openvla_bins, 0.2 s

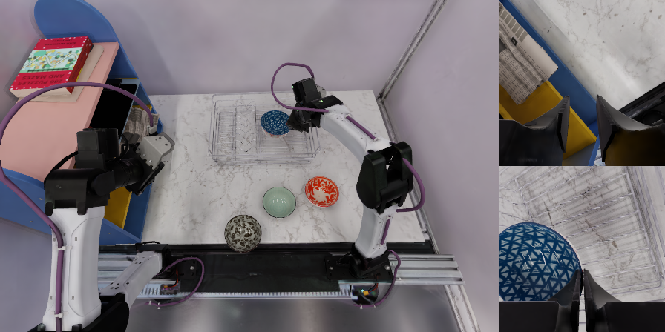R 156 -147 905, -4 -13 99, 89 44 9, 4. L -270 23 659, 20 -14 97, 72 69 -5, 29. Camera 858, -3 -50 -87

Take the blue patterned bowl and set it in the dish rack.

127 128 128 129 128 128 0 128 128 128 128 128 128 89
